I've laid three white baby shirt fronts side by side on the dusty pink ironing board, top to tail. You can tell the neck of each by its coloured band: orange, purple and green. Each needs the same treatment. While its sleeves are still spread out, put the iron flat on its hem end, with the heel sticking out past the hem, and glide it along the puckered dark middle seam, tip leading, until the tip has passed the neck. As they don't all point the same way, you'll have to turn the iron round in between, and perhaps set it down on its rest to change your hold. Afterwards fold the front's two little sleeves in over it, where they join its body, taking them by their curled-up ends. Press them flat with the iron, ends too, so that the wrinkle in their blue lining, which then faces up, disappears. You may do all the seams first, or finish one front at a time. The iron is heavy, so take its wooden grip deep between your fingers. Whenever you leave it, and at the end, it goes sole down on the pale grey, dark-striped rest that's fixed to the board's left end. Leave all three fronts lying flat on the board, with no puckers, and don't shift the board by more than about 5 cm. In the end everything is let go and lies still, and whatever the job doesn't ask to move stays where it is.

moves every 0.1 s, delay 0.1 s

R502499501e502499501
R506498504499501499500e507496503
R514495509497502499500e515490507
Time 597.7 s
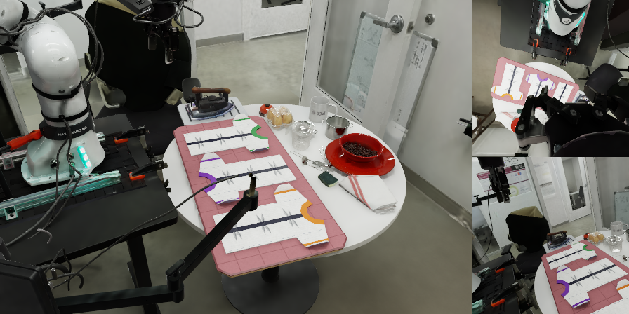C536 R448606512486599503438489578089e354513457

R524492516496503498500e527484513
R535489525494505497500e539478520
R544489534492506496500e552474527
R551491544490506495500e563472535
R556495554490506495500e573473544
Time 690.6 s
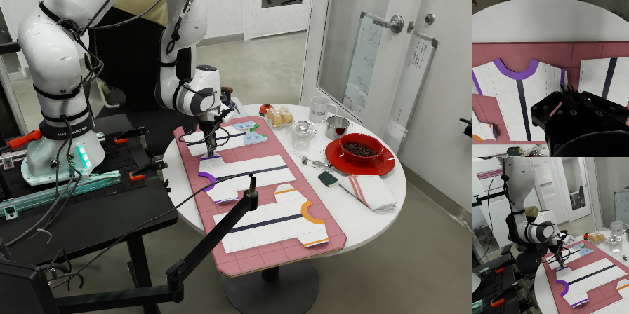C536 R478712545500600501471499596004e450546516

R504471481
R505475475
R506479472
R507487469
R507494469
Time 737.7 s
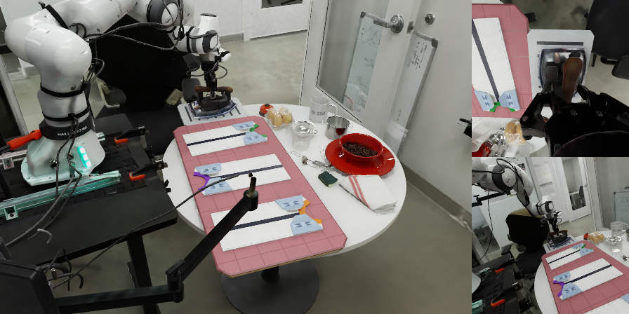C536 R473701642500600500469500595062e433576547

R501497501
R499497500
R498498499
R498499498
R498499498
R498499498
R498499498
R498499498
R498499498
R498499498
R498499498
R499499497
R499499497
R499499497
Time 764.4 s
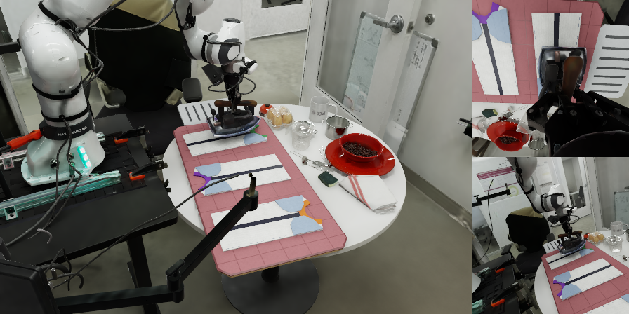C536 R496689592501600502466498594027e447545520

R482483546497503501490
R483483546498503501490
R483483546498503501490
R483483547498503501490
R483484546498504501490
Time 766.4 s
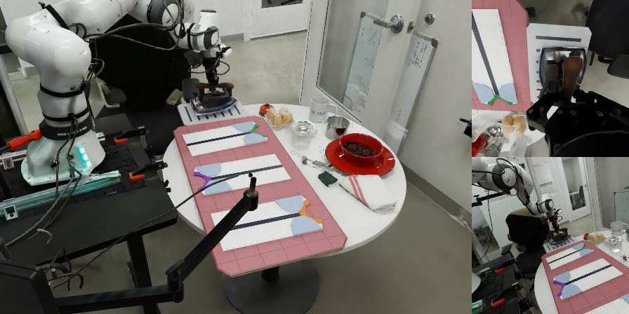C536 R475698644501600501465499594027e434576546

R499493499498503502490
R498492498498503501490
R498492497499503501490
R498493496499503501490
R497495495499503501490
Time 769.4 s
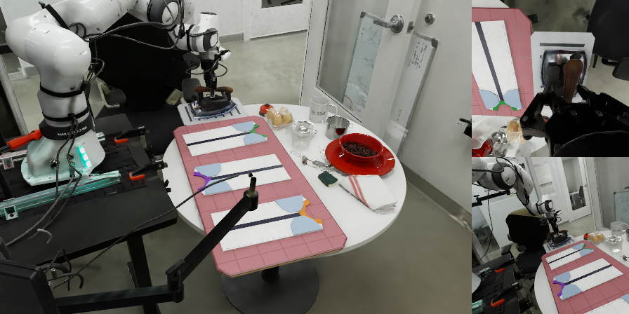C536 R472700640499600498468501595062e434574546

R507497507
R505496505
R503498503
R501494500
R499488499
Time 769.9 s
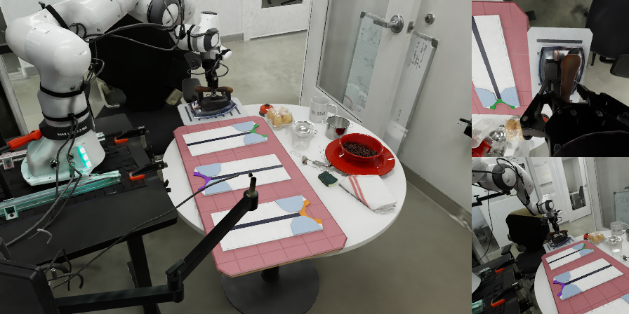C536 R474699642500600500468500595062e434575546

R499478498
R498467497
R497456496
R495449492
R493450487497500501500
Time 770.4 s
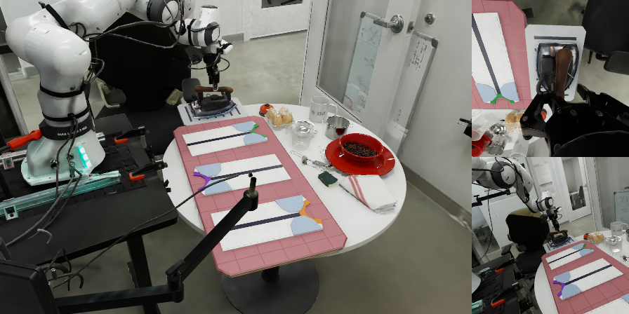C536 R476690646501600503468497595062e434571545

R491453483496500502500
R490468481496500502500
R489480481495500502500
R488491481496500502500
R488495483496500503500
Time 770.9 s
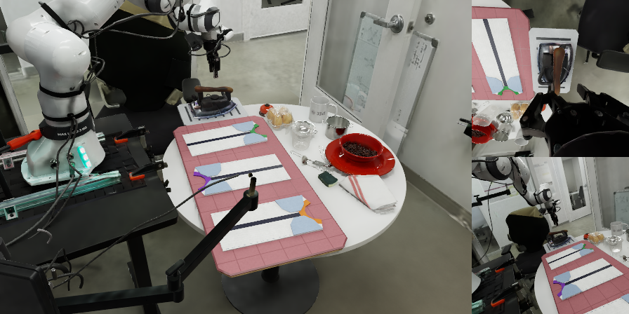C536 R476679646502600503468498595062e434564544

R489496484496500502500
R491495485497501502500
R492494486497501502500
R493496489497500502500
R495498492
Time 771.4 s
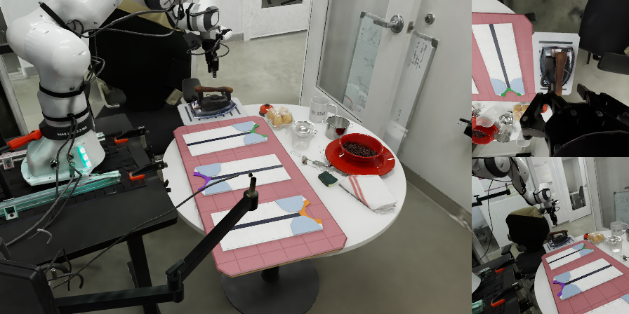C536 R474678643500600501468499595062e433561543

R497501497
R499503499
R500503501
R501502502
R502501503
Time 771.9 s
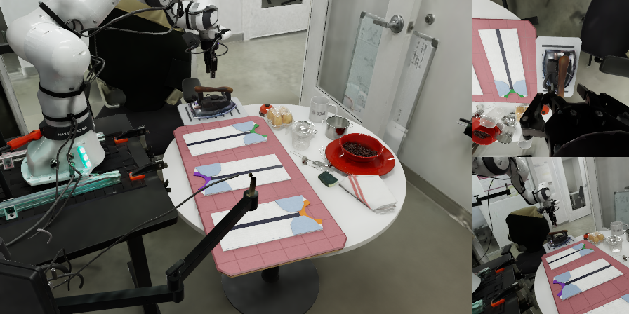C536 R473678641500600499468501595062e433560542

R502501503
R502501503
R502501503
R501501503
R501501503
R501501503
R501501503
R501501503
R501501503
R501502503
R500502502
R500502501
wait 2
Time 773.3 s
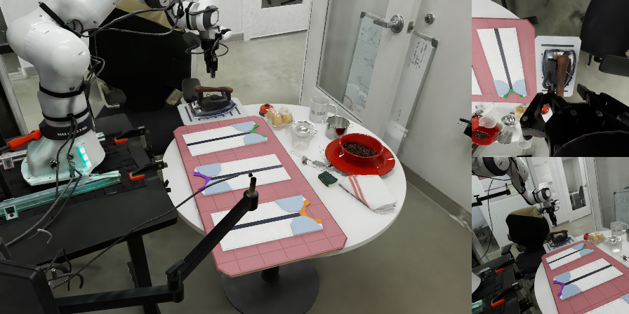C536 R474678642499600500468500595062e433560542

hold
hold
hold
hold
hold
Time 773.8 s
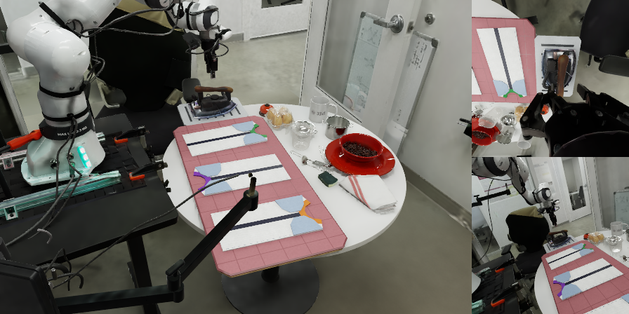C536 R474678642499600500468500595062e434560542

hold
hold
hold
hold
hold
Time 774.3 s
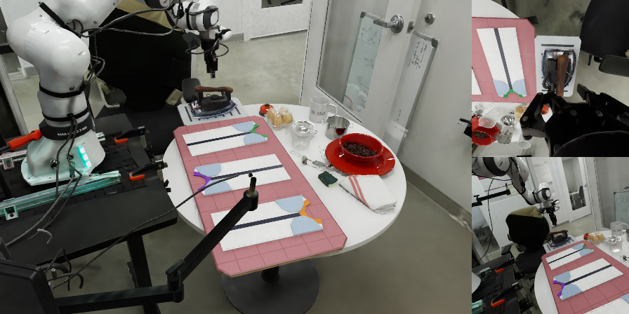C536 R474678642499600500468500595062e434560542

hold
hold
hold
hold
hold
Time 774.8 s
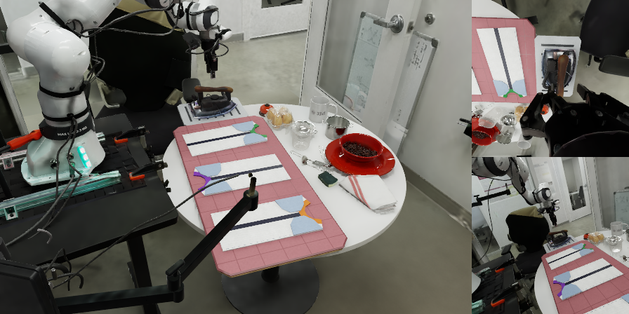C536 R474678642499600500468500595062e434560542

done
